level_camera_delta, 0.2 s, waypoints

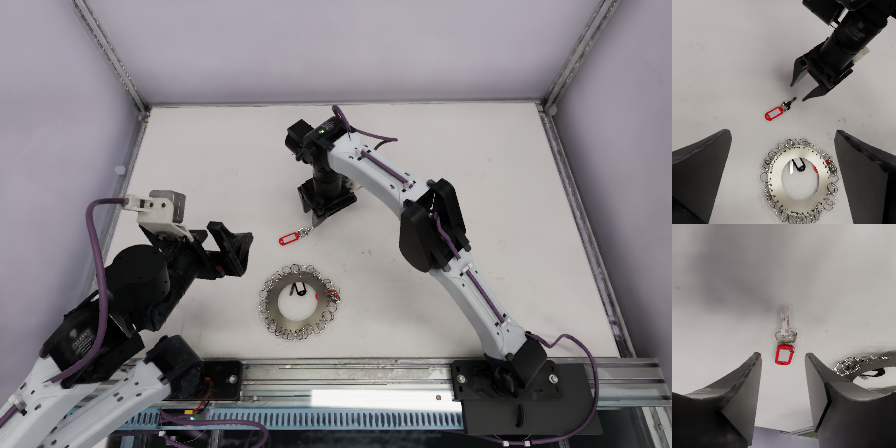R -61 793 474, -2 100 4, 51 4 -86, 38. L -199 595 318, 28 26 92, 94 -27 -21, 88. Camera 848, -1 87 49, 100 1 0

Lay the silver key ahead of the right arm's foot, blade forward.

R498520500498494498499 L500500500
